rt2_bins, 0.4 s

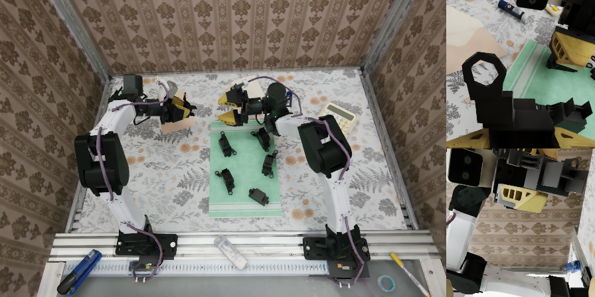R 404 60 195, -17 98 6, -4 5 -100, 77. L 424 189 179, 27 -87 -41, -89 -39 24, 30. Camera -146 -2 943, 47 6 -88, 3 -100 -5

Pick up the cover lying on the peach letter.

0 128 128 128 128 128 128 45 111 107 127 84 103 116 255
